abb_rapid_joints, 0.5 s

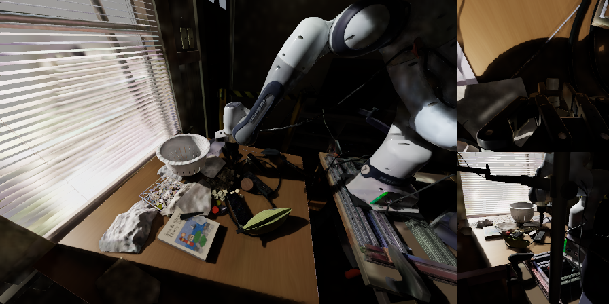R joints -9 43 0 -112 -1 156 -72, 593 -94 35, 0 0 -100, -91 42 0, 31. Camera 459 493 601, 20 -75 -63, -97 -26 1
MoveAbsJ [-9.4,42.6,0.2,-112.2,-1.5,155.9,-72.0], vmax, fine, tool0;
g_MoveTo 30.8;

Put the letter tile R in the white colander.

MoveAbsJ [-9.5,45.3,0.2,-110.6,-1.7,157.2,-72.2], vmax, fine, tool0;
g_MoveTo 31.1;
